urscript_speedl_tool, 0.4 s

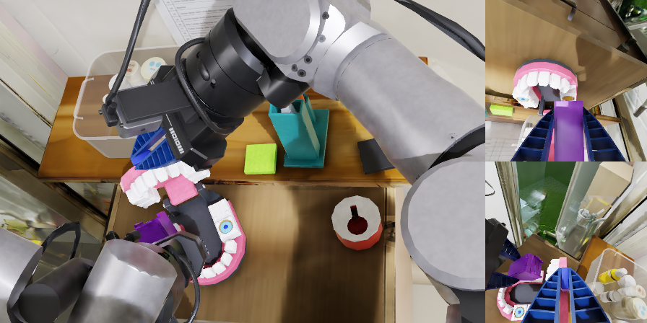R -287 558 321, -81 57 -14, -35 -29 89, 10. L -297 670 235, -20 85 48, -93 -1 -37, 36. Camera 717, -25 85 46, 96 28 0

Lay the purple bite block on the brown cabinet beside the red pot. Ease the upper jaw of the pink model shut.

speedl(in_tool([0.000, 0.000, 0.000, 0.00, 0.00, 0.00]), a=5) # right
rq_move(255) # right
speedl(in_tool([0.008, -0.095, -0.054, 0.20, 0.01, 0.30]), a=5) # left
rq_move(255) # left
